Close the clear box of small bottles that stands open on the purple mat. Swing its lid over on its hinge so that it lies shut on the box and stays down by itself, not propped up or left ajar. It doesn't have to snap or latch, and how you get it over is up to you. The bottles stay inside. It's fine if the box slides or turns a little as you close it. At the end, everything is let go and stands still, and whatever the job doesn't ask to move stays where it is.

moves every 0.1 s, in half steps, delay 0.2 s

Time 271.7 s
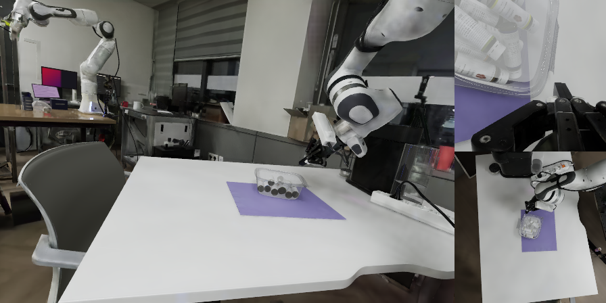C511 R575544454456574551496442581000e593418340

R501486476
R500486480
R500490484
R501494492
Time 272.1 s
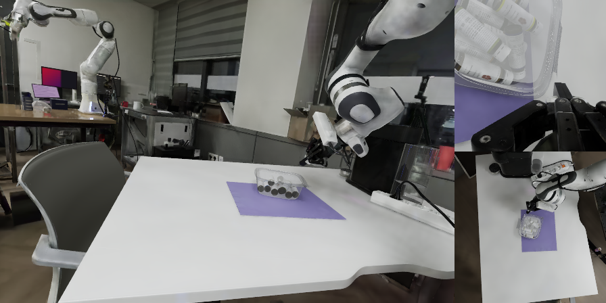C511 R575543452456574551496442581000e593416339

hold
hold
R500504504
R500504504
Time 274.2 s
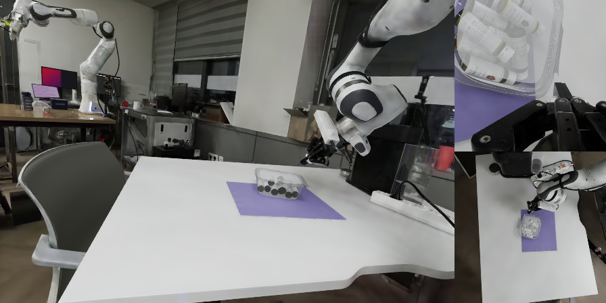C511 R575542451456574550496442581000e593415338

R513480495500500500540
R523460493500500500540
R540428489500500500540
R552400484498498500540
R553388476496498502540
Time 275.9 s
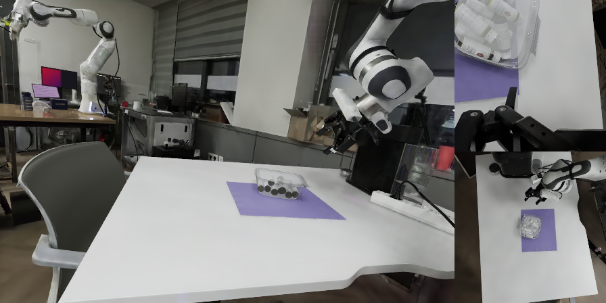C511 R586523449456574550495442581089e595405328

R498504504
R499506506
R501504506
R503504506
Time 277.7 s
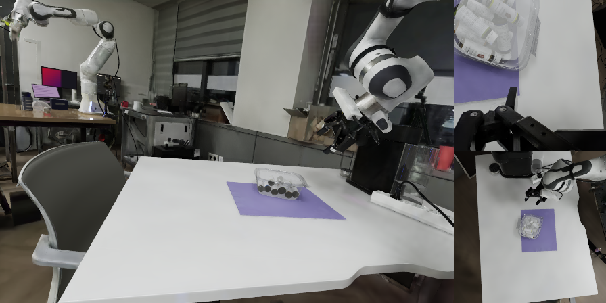C511 R585523449456575550495442582089e595404328

done
